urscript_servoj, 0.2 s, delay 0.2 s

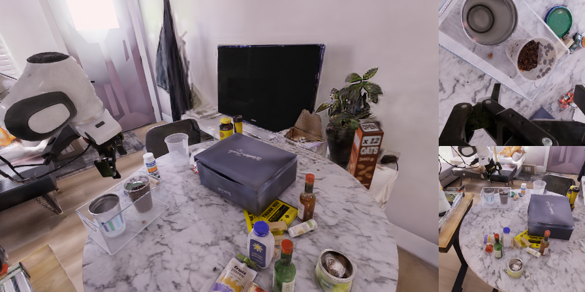R joints 21 -17 9 -164 26 166 52, 384 197 243, 25 23 -94, 69 64 34, 88. Camera 160 -411 579, 66 59 -47, 62 -78 -9
servoj([0.3651, -0.3009, 0.1496, -2.8636, 0.4530, 2.8953, 0.8999])
rq_move(1)

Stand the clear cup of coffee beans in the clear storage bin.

servoj([0.3711, -0.3096, 0.1415, -2.8690, 0.4630, 2.8857, 0.8900])
rq_move(0)
